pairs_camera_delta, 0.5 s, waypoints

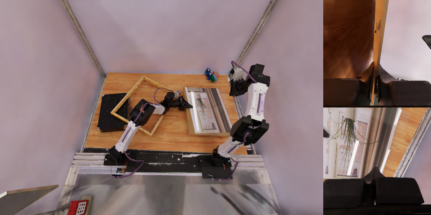R 436 -87 881, -17 -3 98, 95 -28 16, 0. L 220 -5 1048, 97 -5 22, 16 -56 -81, 6. Camera 959, -2 -51 -86

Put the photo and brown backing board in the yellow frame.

R: position x=+0 y=-1 z=+0 rotation rx=+0.3 ry=-0.3 rz=-0.4 | L: position x=+28 y=-18 z=+4 rotation rx=+3.6 ry=+0.3 rz=-6.0 grip=-6
